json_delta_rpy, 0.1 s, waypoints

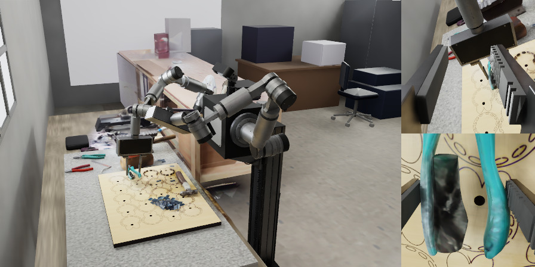R 554 -58 71, 11 2 -99, -99 -9 -11, 53. L 490 200 388, 16 -92 -35, -88 2 -47, 27. Base. Head 0 51. Camera 790 1516 835, -32 -88 -34, -94 34 0

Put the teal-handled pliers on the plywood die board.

{"right": {"position": {"x": 1.5, "y": 0.1, "z": -24.7}, "rotation": {"roll": -0.1, "pitch": 0.2, "yaw": -0.1}, "grip": 0.13}, "left": {"position": {"x": 0.3, "y": 0.3, "z": -0.5}, "rotation": {"roll": 0.1, "pitch": 0.1, "yaw": 0.3}, "grip": 0.28}, "base": {"forward": 0.0, "left": 0.0, "turn_left": 0.1}, "head": {"pan": 0.0, "tilt": -0.7}}
